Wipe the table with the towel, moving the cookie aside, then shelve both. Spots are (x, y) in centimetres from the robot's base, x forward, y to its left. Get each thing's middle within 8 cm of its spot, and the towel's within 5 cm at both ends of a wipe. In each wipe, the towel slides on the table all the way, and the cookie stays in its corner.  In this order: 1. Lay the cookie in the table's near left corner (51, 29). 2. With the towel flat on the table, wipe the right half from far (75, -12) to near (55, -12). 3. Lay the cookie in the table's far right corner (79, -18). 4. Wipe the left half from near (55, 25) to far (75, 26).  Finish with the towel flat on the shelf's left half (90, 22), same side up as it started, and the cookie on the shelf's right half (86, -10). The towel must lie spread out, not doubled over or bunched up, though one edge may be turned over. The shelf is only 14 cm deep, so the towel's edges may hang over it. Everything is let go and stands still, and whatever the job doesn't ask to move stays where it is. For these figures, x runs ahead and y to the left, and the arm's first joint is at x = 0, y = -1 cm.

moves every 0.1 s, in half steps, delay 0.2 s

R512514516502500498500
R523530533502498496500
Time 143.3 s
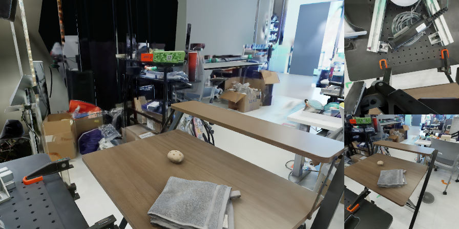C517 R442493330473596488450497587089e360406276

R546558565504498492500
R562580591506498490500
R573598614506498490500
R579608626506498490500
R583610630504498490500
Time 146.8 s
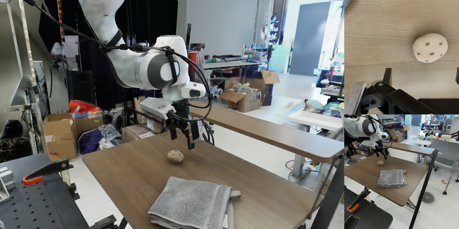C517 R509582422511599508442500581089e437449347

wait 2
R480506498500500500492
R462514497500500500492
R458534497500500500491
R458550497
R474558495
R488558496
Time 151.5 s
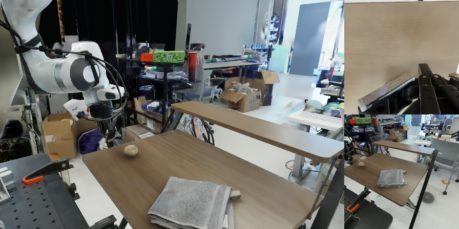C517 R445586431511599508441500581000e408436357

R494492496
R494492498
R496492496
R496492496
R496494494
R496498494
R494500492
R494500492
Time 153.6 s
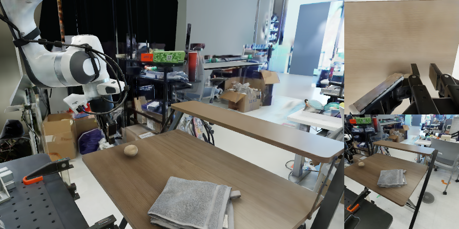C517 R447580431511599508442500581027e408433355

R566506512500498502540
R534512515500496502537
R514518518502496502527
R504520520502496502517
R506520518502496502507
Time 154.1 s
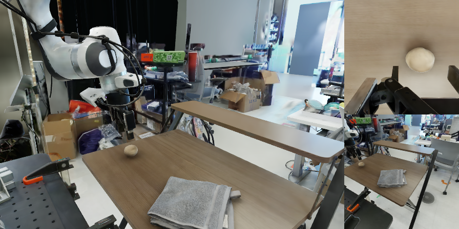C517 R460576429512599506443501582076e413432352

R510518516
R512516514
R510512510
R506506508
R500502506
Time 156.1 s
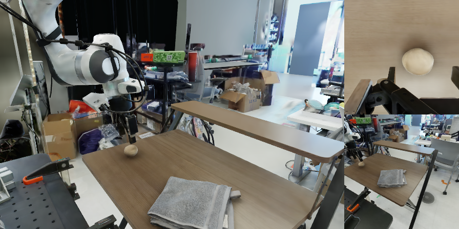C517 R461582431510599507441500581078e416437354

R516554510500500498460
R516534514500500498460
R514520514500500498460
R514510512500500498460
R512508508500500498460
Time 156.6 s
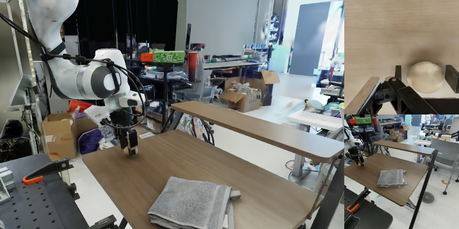C517 R461591430510599507441500581059e418443357

R510510506500500498460
R510510504500500498461
R506510504500500498461
R504508502500500498461
R502504502
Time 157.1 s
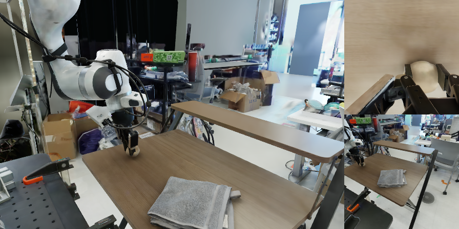C517 R462592431510599507441500581039e418444358

hold
hold
hold
hold
hold
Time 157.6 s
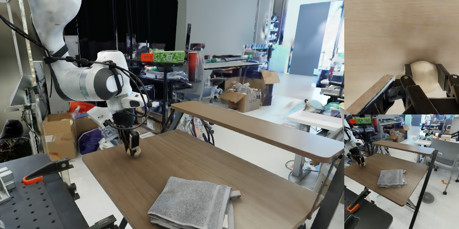C517 R463592431511599508441500581039e418444358

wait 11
R492480498
R486458496
R462444491
R440430487
R412438478
R395450472
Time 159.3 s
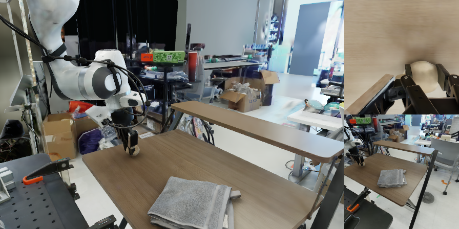C517 R462591432511599508441500581039e417444358

R411480470
R433504470
R467518475
R492524484
R506514492500502500533
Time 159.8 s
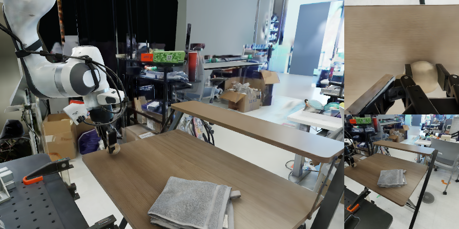C517 R444590430510599507441500581039e408438358

R510504498500502500533
R508500498500502500533
R508498498500502500525
R508492502500500500516
R508490506500500500506
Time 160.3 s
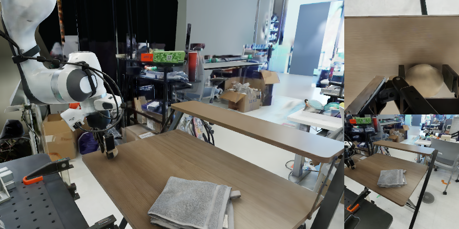C517 R443593428510599507441500581061e408440359

R506490506
R504490504
R502492500
R498494498
R496496496
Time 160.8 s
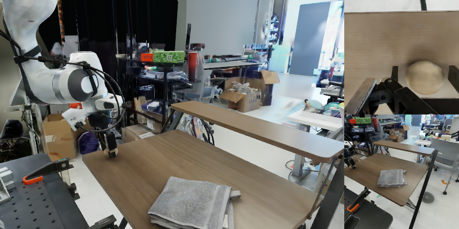C517 R444593428511599508442500581072e408440360

R496496496
R496496496
R496496498
R496498498
hold
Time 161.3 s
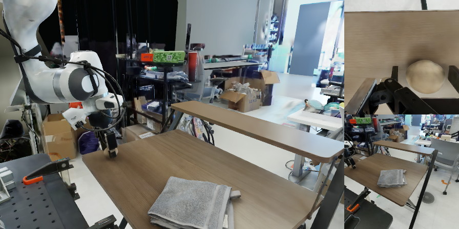C517 R444592428511599507441501581072e408439359

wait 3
R500476498
R498450498
R506422488
R513400474502496500500
R535416437504486498494
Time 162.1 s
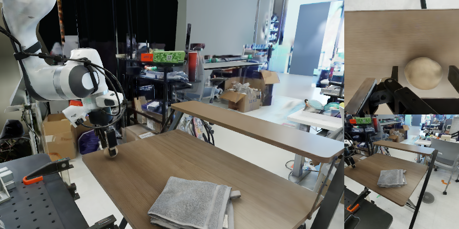C517 R445589429511599507442501581072e409437358

R556438401506474496494
R579468366508464494489
R591486352510460492494
R596494346512458492489
R594494350514456492495
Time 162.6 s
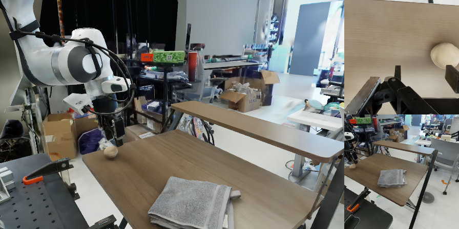C517 R455578416512599510433500574062e413427346

R593492356514456492490
R595488358514456490495
R595488362514456490489
R593488368514458490493
R581494392514464492491
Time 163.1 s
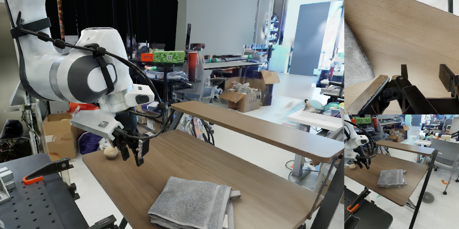C517 R475578387511598519416499555049e430424327

R568502416514468492500
R541526461512478494500
R520546498508486496500
R505544524508492498500
R505532532506494498500
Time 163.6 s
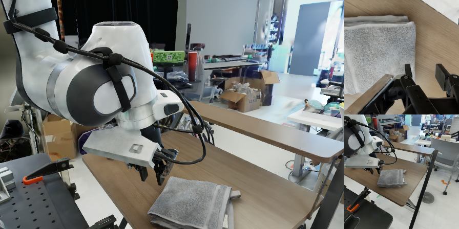C517 R488577364511596525408500538040e441425304

R513522526506496496500
R520514516504498496500
R520512512504498494500
R518512512504498496500
R514512510
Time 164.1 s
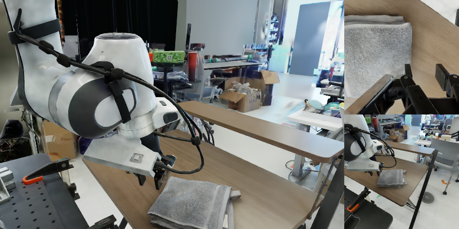C517 R487581366509596527407499536040e444428304

R508510508
R506506504
hold
hold
hold
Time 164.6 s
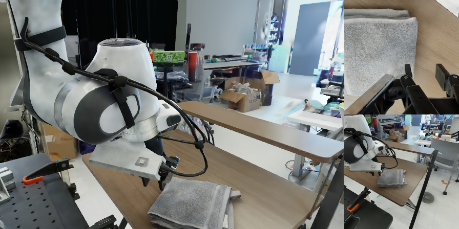C517 R489582368510595529406500535040e446430305

R498496498
R498496498
R498496498
R498496498
R496496498
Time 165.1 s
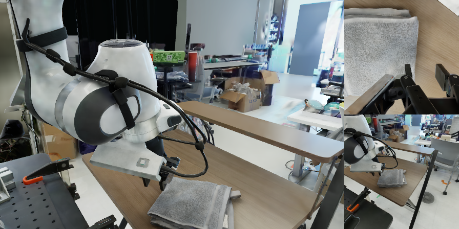C517 R490583368510595529407499535040e446431306

R496496498
R496496498
R506504516504500498500
R513514532508500496500
R517528540510500494500
R519544540510500496500
R517558530508500498500
R514566520
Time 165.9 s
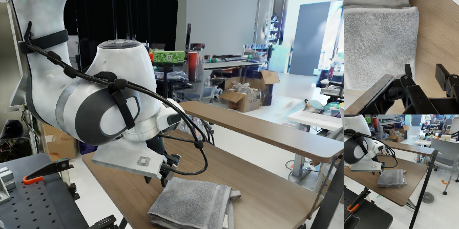C517 R490582372513594532407500536040e447432307

R514554510
R512538506
R510524506
R510514506
R508512504500500500460
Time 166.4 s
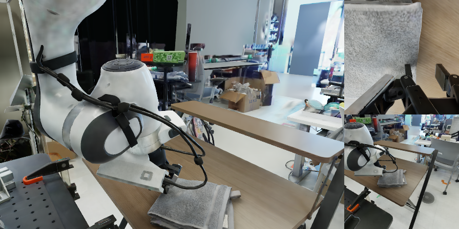C517 R491589374513593534407500536040e451438311

R506512504500500500460
R504512502500500500463
R502512502500500500474
R496510502500500500484
R494510502500500502491
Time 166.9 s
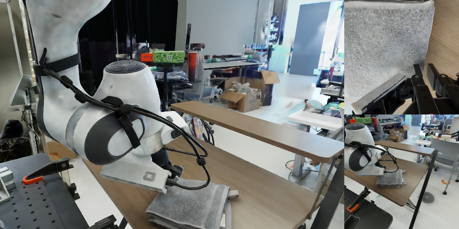C517 R493590374514593534407500536013e451439311

R494508500500500502491
R496506500500500502491
R496504500
R496504500
hold
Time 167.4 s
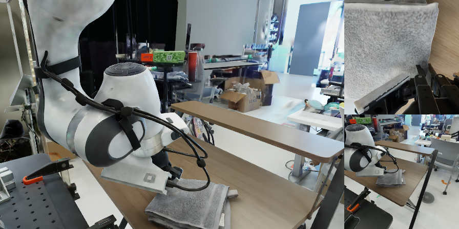C517 R493591375514593535407501536009e452440312

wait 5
R520498510500506500491
R539498523500514500491
R577496544500526500491
R609496561500536500491
R630496575500542500491
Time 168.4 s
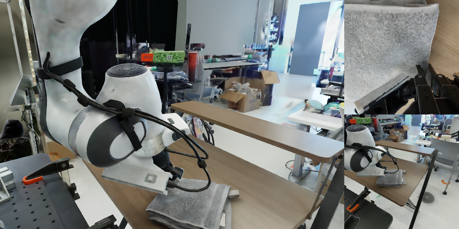C517 R495591376514593534407500538009e452441313

R642494583500544500491
R648494585500546500491
R652492584500546498491
R652492582500548496491
R652490582500548496491
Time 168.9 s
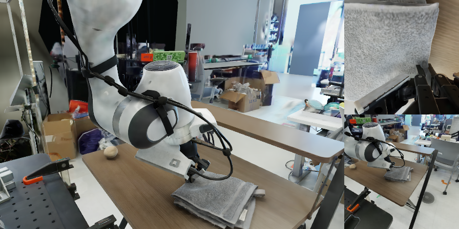C517 R515591388520593530419499559009e453447321

R638490575500542496491
R624488567500536496491
R587490542500528496491
R554490521500520496491
R506488488500514496491
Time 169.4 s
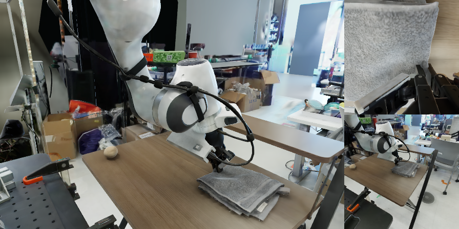C517 R535591399526594524435499576009e452457332

R467488463500510496491
R429486436500508496491
R392486411500506500491
R364486393498506504491
R347486382496506506491
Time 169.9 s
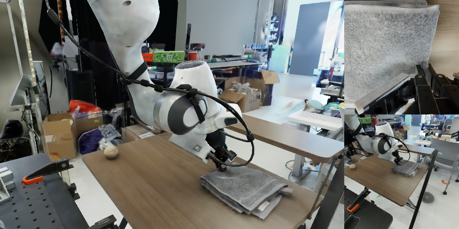C517 R537591400531592524440500580009e451458335

R343486378494506506491
R341486380494506506491
R362484397496506506491
R384484411496506506491
R419484436496506504531
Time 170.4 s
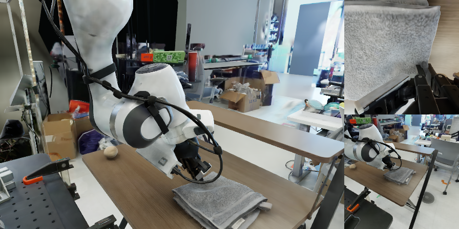C517 R516591385532592524439500580009e446446334

R449484457496506504531
R469484471498506502530
R480484480498508502520
R488482480500508500511
R492482482500508500500
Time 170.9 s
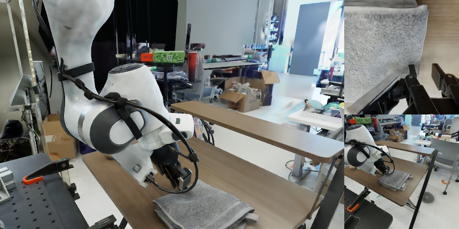C517 R505592378530593523439500579034e443441333

R494480486
R498482494
R502482502
R504486508
R506490508
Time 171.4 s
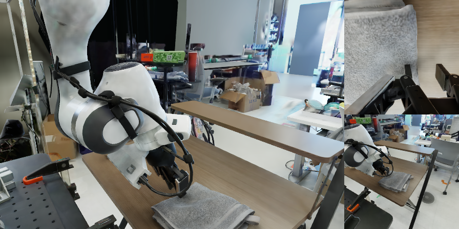C517 R503591374530593521442500581040e442440333

R504494508
R504500504
hold
hold
hold
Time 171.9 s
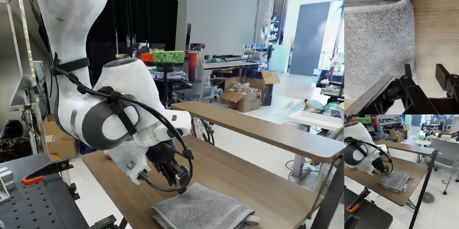C517 R503589375530593521442500581040e441438333

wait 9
R502480502
R502458502
R492432510
R480410516
R439420539494500508508
R401434558492500512508
R368452581490500514514
R352464591490500514508
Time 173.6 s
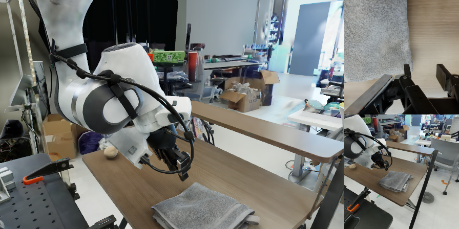C517 R505581378532592523442500581042e438434332

R350472591488502514514
R354474587488502514507
R362474585488504514513
R368474583488504514507
R372472587490504512515
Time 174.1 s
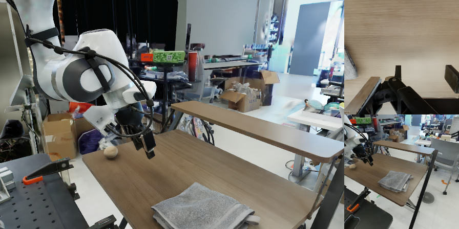C517 R478576400524595519440500580064e418427344

R376474591490504512511
R382476589490504512515
R388478587490504512507
R414496570490504510509
R441512553492504508500
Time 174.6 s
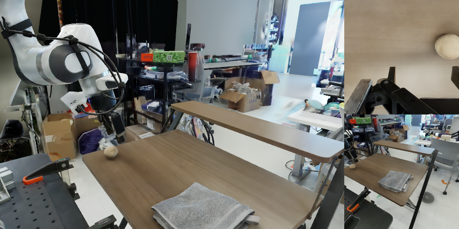C517 R453573419518597514441499580083e402425350

R475536529492504504500
R498556514494504502500
R504550504494502502500
R502534504
R500516508
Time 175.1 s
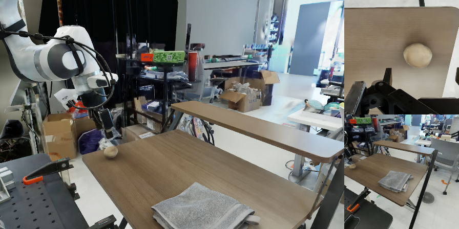C517 R443576427515598511441500581089e397428353

R500504508
R498500506
R498500504
R496500502
hold
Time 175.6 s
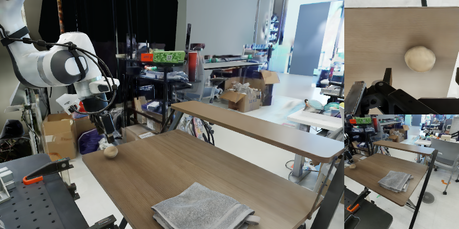C517 R444579428515598510441501581089e397431356

hold
hold
hold
hold
hold
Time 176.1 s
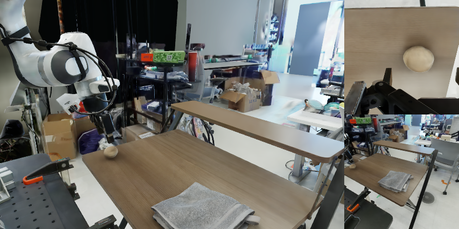C517 R444579428514598510441500581089e398431356

hold
hold
R504516500500500500490
R506534500500500500490
R510552502500500500491
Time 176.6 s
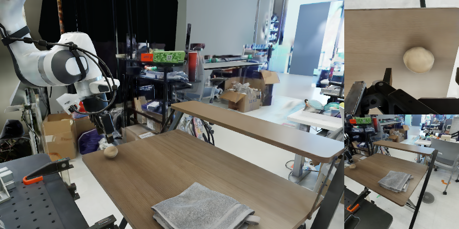C517 R443579428514599510442500581088e398431356

R514566504
R516568510
R516566514
R512546514504498498460
R510528514504498498460
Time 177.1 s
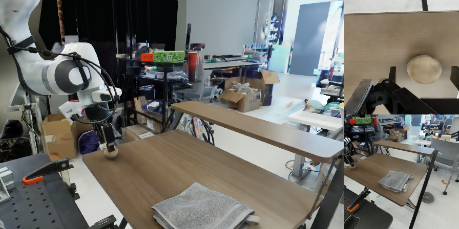C517 R444587427513599508442501582078e400436359

R508512512504498496460
R506502512504498496460
R506500508504498496460
R504500506504498498460
R504502504504498498460
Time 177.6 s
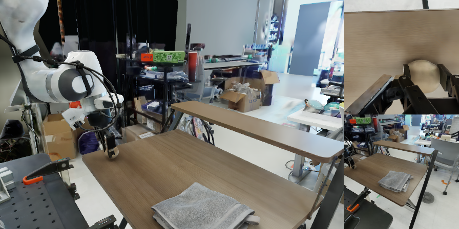C517 R445592428513599508443501582043e402440362

R502502502502498498460
R502502500500498498460
R500502498
hold
hold
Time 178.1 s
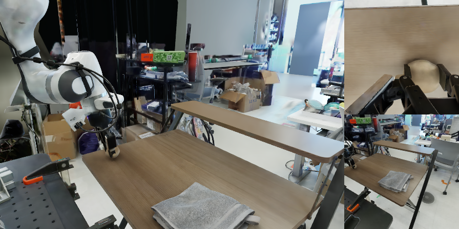C517 R445592429514599510443500582042e402440362

hold
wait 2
R502498498
R502498498
R502500498
hold
